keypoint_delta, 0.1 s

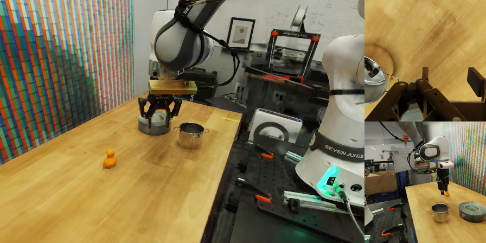R -47 330 641, -2 100 0, -94 -2 -35, 53. Camera 435, 5 43 90, 99 -10 0

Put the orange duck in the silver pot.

R466505477513499487497502511
